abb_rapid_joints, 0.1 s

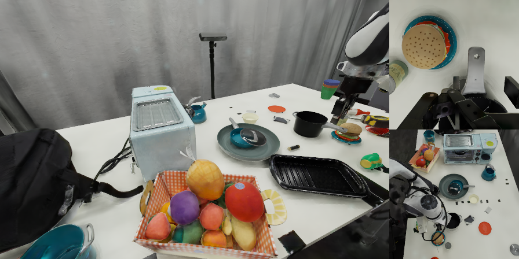R joints -5 31 -20 -123 23 152 -37, 506 -248 107, 0 1 -100, 8 100 1, 60. Camera 413 511 434, 68 -50 -53, -62 -79 -6
MoveAbsJ [-4.7,31.4,-20.1,-122.6,22.7,152.1,-37.0], vmax, fine, tool0;
g_MoveTo 59.7;

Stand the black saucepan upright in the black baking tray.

MoveAbsJ [-6.4,36.5,-18.0,-120.6,24.3,154.9,-38.1], vmax, fine, tool0;
g_MoveTo 59.8;
